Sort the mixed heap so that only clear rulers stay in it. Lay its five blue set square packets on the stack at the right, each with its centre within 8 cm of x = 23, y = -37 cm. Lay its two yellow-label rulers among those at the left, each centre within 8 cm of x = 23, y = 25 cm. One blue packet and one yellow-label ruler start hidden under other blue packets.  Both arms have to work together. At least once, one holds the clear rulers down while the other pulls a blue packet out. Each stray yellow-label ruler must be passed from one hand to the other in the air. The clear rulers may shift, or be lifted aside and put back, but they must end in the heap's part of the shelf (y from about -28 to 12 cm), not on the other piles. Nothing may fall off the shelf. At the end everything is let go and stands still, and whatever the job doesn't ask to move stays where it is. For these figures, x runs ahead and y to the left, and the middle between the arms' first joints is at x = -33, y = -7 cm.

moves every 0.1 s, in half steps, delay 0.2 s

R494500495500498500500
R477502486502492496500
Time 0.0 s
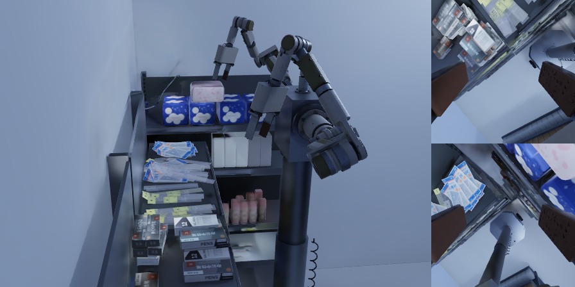C520 R505615810472596498556518581084 L532613573470595498556519581084

R455506469507484495500
R435514451509476491500
R417524433511470489500
R402540415513462487500
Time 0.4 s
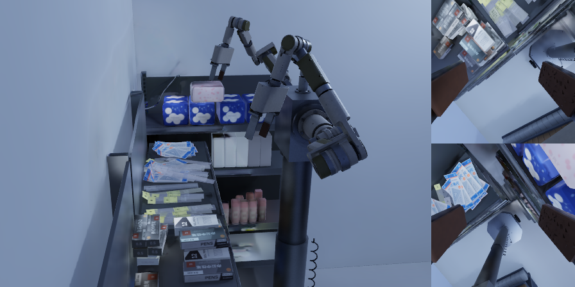C520 R497615804474597499546513588084 L532613573470595498556519581084

R394562396515456488500
R392584380516450486500
R398606364514446483500
R409630353510444483500
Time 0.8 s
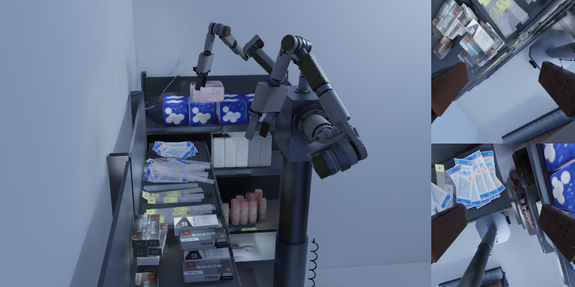C520 R474626782481598503514500599084 L532613573470595498555519581084

R428648347508444483500
R448656346508444485500
R470658350504446484500
R491652360502452484500
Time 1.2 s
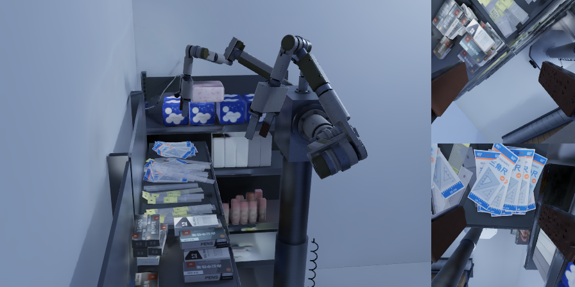C520 R458654750490599503470494595084 L532613573470595498555519581084

R505638376499458488500
R515616397499464490500
R516588427499474492500
R513552457499486494500
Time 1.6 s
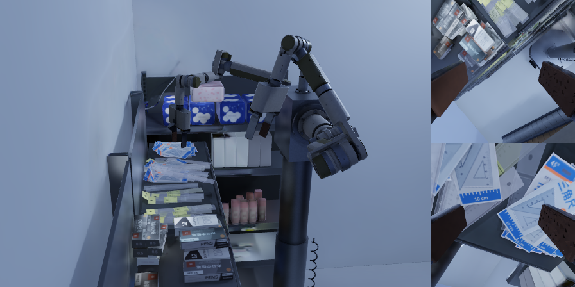C520 R457681723497600501440498580084 L532613573470595498555519581084

R505522487
R500508502
R498504504
R498504504
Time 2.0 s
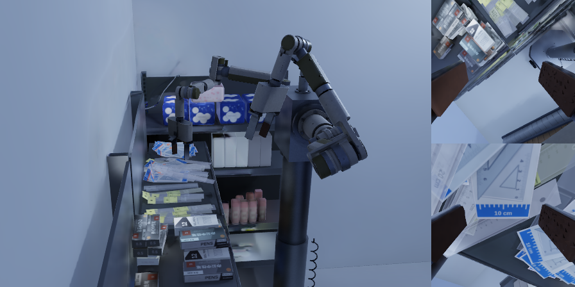C520 R459688717499600500434500575084 L532613573470595498555519581084

R499504506
R499504506
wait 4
L491502505500498500500
L472508517498492496500
L444518534499484494500
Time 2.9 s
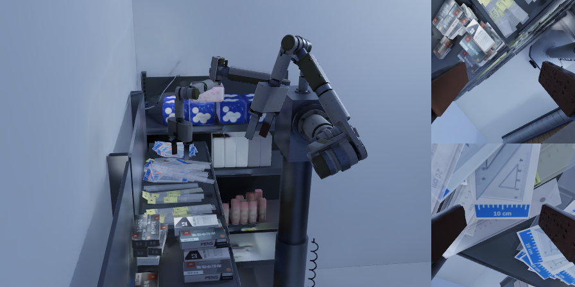C520 R459688718500600500434500575084 L532613573470595498555519581084

L418534556497480492500
L397556576495478487500
L387582597495478487500
L385608620495478487500
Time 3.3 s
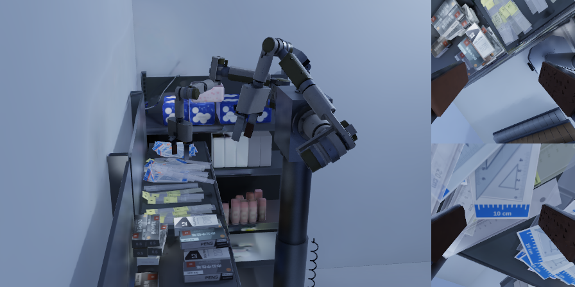C520 R459688718500600500434500575084 L518618582474596494545518588084

L394636642497480488500
L412660662501482486500
L441674675503486486500
L470678682507488487500
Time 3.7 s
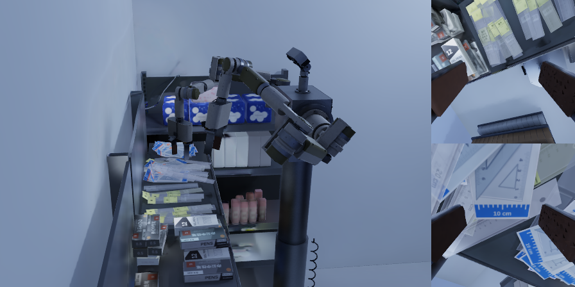C520 R459688718500600500434500575084 L492646613485598490528514595084

L499670679510492485500
L523650665510494485500
L535624643509494487500
L537590609509496491500
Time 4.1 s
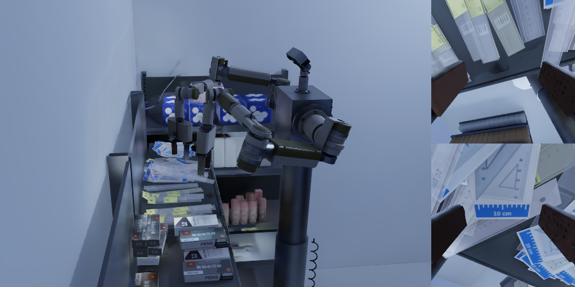C520 R459688718500600500434500575084 L489677645493600495521507598084

L527552565505498494500
L511520525
L503504506
hold
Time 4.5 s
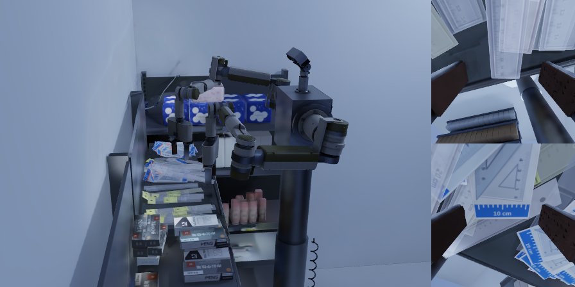C520 R459688718500600500434500575084 L495693665499600500518500598084

hold
hold
L500502500500500500469
L500504500500500500469
L500506500500500500488
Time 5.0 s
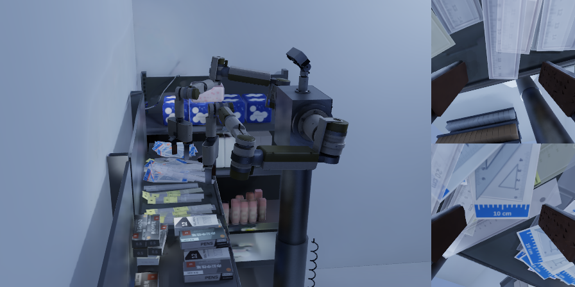C520 R459688718500600500434500575084 L495693665499600500518500598066

L502506500
L502506498
L502504500
L500504500
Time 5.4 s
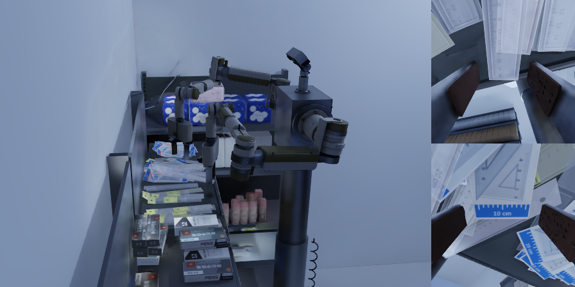C520 R459688718500600500434500575084 L495694665499600500518500598056

L500504500
L502506500
L502506500
L500506500
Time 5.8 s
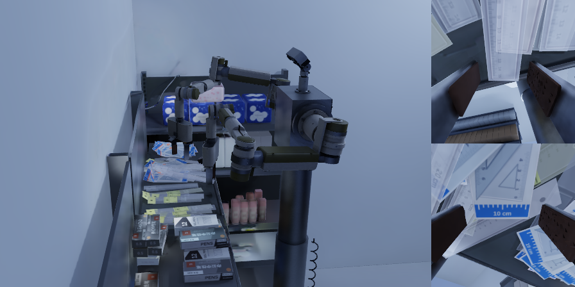C520 R459688718500600500434500575084 L495695665499600500519501598055

L500504500
hold
L500504500
L500506500
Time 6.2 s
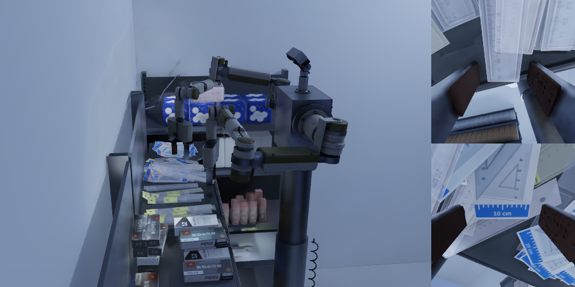C520 R459688718500600500434500575084 L495695665499600500519501598055

L500506500
L500504500
L500500500
hold
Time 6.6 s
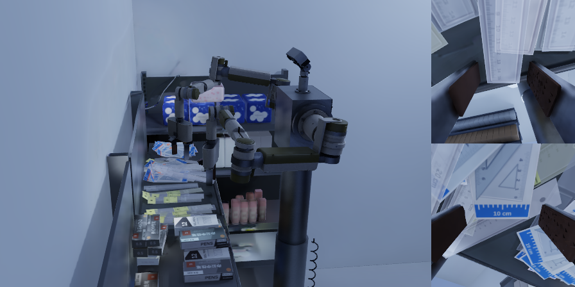C520 R459688718500600500434500575084 L495696665499600500519501598055

L500500500
L500498500
L502496500
hold
hold
L500502500
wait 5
L500502500
hold
hold
hold
hold
L500500500500500500474
L500500500500500500474
L500500500500500500490
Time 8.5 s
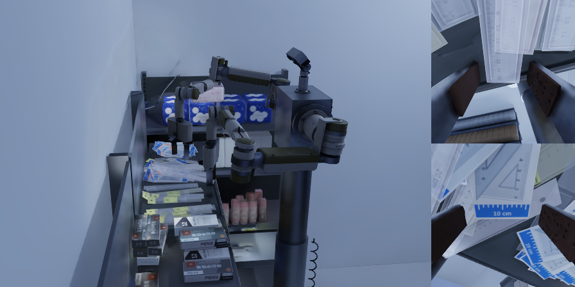C520 R459688718500600500434500575084 L495696665499600500518501598047

L500500500500500500492
L500500500500500500492
L500500500500500500492
L500490500
L500478500
L505442490
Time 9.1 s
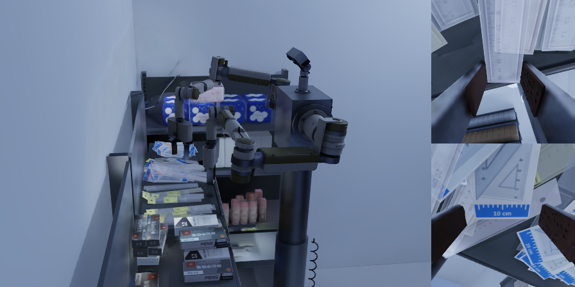C520 R459688718500600500434500575084 L496696665500600500518500598038

L510408481
L505438487
L498482496
hold
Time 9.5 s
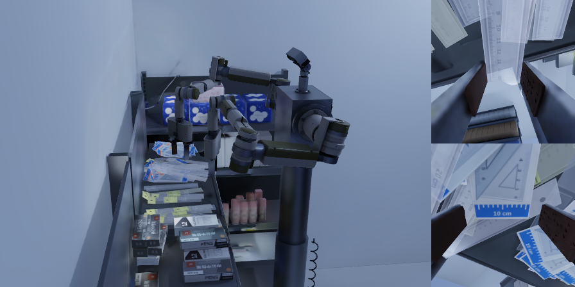C520 R459688718500600500434500575084 L497683663499600500518501598038

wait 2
L500504498500494500490
L499520494500476498490
L497536488500458496490
L500542486500450496490
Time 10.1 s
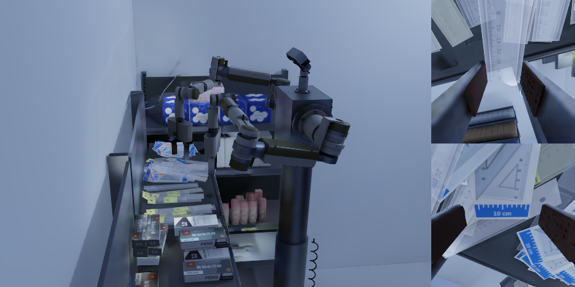C520 R459688718500600500434500575084 L497684662500600500510500599038

L500540486500454496490
L501528490500470496490
L500512496500488498490
hold
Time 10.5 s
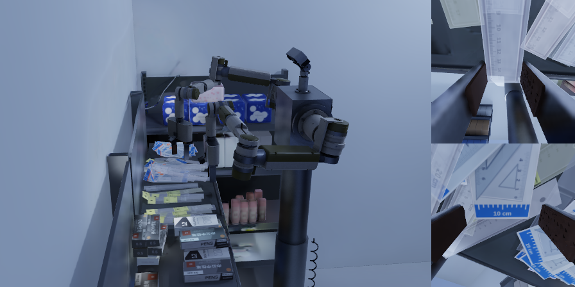C520 R459688718500600500434500575084 L497692660503600500479500598038

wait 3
L500502500
L500504500
L500504500
L500506500
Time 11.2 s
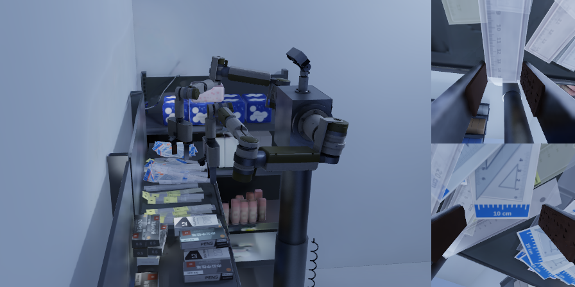C520 R459688718500600500434500575084 L496693660503600500478500598038

L500506500
L500506500
L500504500
L500504500
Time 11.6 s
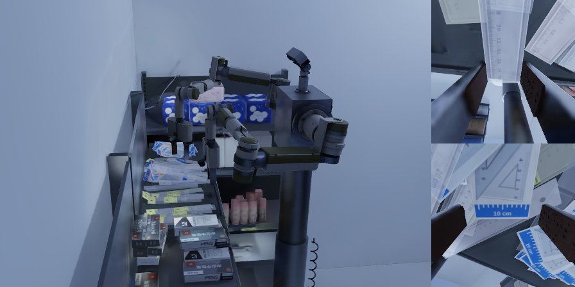C520 R459688718500600500434500575084 L496693660503600500478500598038

L500504500
L500504500
L500506500
L500506500
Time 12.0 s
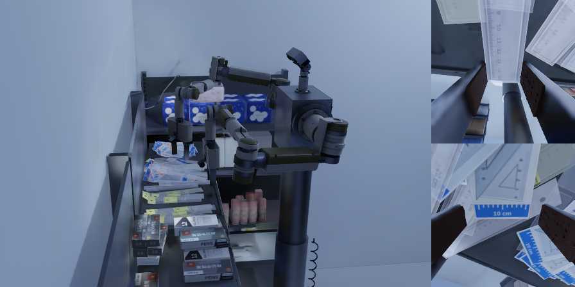C520 R459688718500600500434500575084 L496694660503600500478500598038

L502504500
L500502500
L500504500
L500506500
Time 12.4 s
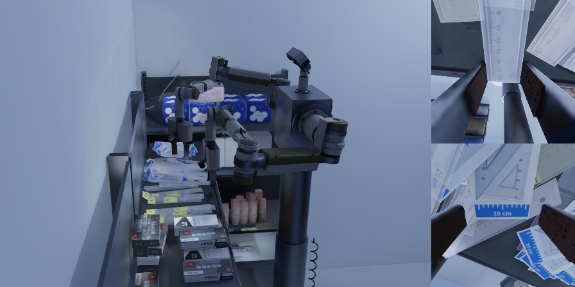C520 R459688718500600500434500575084 L497695660503600500478500598038

L500506500
L500504500
hold
L500504500
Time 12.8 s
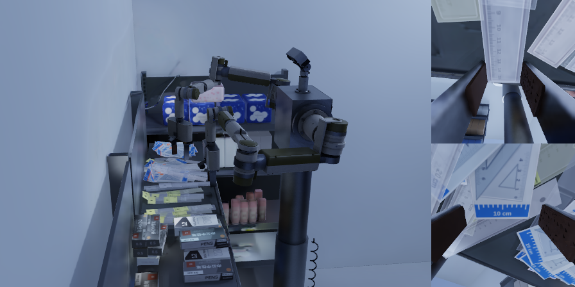C520 R459688718500600500434500575084 L496696660503600500478500598038

L500506500
L500500500
L500500500
L500500500
L500498500
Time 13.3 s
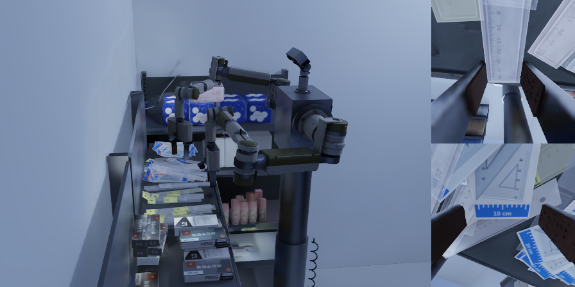C520 R459688718500600500434500575084 L496696660502600500478500597038

L502496500
hold
L500498500500500500515
L500498500500500500515
L500486500500500500507
L500474500
L500452500
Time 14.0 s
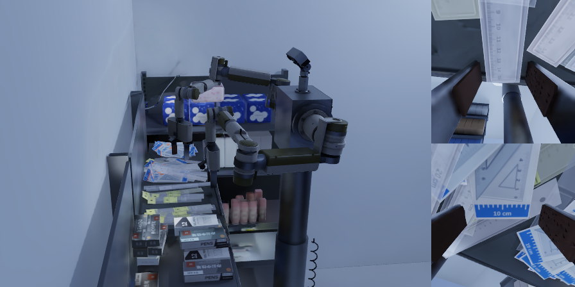C520 R459688718500600500434500575084 L497695660503600501478500598052

L498434500
L498428500
L498428500
L498458500
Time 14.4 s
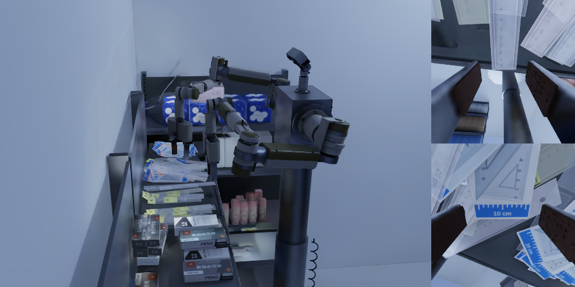C520 R459688718500600500434500575084 L497683659503600501477500597052

L498488500
hold
hold
L500500502
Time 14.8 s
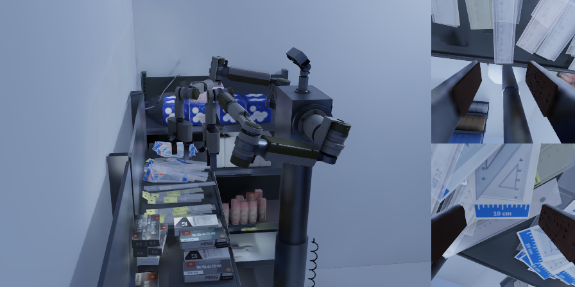C520 R459688718500600500434500575084 L496677660502600501477500597052

L497502506502506500500
L497504510504512500500
L494506515506518501500
L492508519508522501500
L491510523510526503500
L489512527510530503500
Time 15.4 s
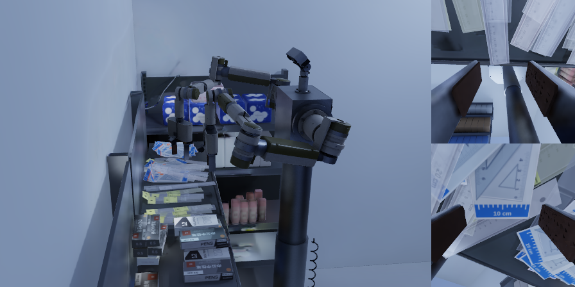C520 R459688718500600500434500575084 L495678662502600505490496599052

L489512531512534503500
L486512535513538505500
L486512535513540507500
L486512537513542507500
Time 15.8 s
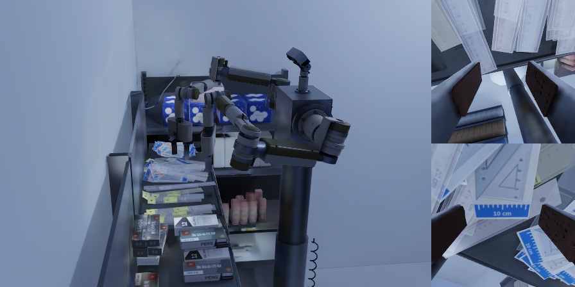C520 R459688718500600500434500575084 L493681668501599512513488598052

L484512537513542509500
L484512538515544512500
L484512538515544514500
L484510538515544514500
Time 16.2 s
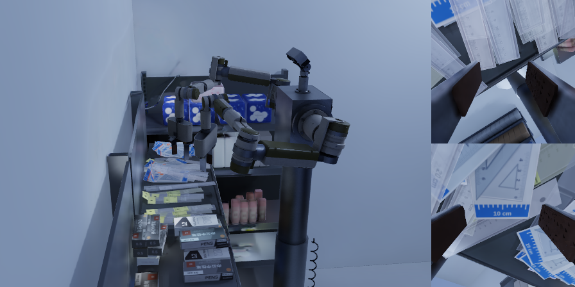C520 R459688718500600500434500575084 L489683677500597523549480585052

L482508538514544516500
L482508538512542515500
L484508535512542517500
L484508535512540517500
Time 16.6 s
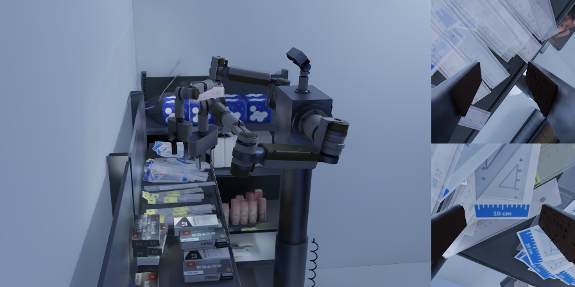C520 R459688718500600500434500575084 L486685684498595532574479564052

L484506533512536517500
L485504531510534517500
L487504527508530517500
L487504525508526517500
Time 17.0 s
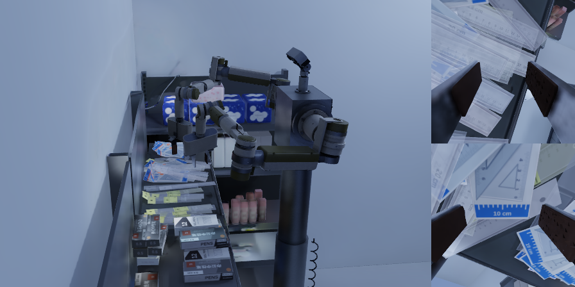C520 R459688718500600500434500575084 L482686692497591542593487534052

L488504521508524515500
L490504517507520513500
L493502513505516511500
L495500510503512506500
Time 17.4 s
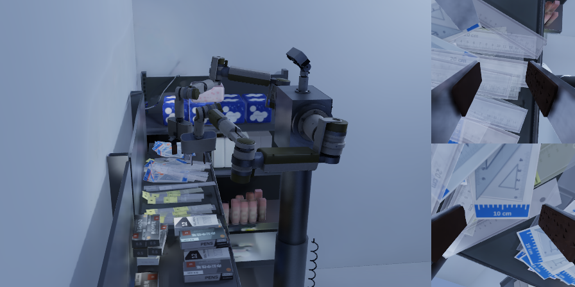C520 R459688718500600500434500575084 L480687697495587548599497516052

L497500506502506504500
hold
hold
hold
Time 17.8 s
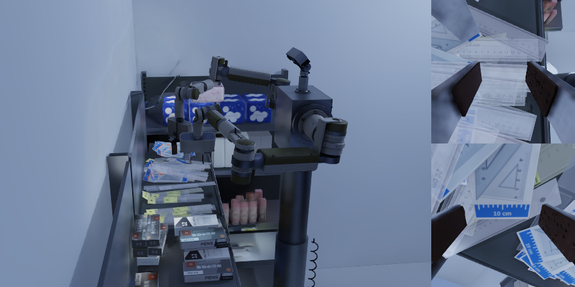C520 R459688718500600500434500575084 L479687698494587550599501511052

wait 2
L500502498500500500460
R500502500 L502504496500500500460
R500504500 L502504496500500500475
R500504500 L502504498500500500490
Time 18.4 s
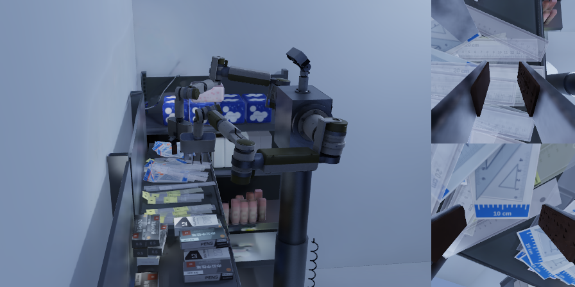C520 R459688718500600500434500575084 L479687698494587550599501510017

R500504500 L500502496
R500504500 L500502496
R500504500 L500504496
R500504500 L500504498
